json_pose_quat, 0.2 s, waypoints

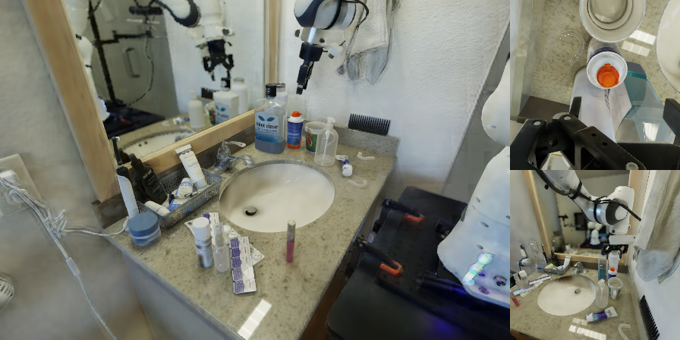R 623 -306 239, 16 6 -99, -33 94 0, 80. Camera 108 587 489, 55 -66 -50, -77 -64 -1
{"arm": {"position": [0.623, -0.306, 0.239], "rotation": [0.082, -0.169, 0.982, 0.015], "gripper": 0.080}}

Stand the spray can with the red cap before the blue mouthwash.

{"arm": {"position": [0.625, -0.307, 0.238], "rotation": [0.083, -0.169, 0.982, 0.015]}}
